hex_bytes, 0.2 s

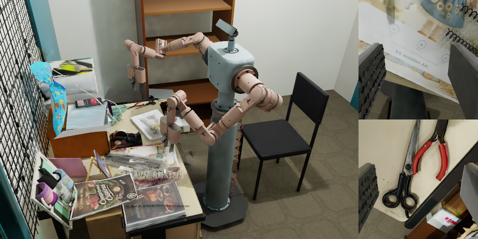R -300 1150 2056, 1 100 0, -77 0 64, 59. L -63 1201 1467, -8 99 7, -62 -10 78, 45. Camera 1292, 0 56 83, 100 0 0

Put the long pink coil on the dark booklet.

800800800800800800459647A4089081179272B72D
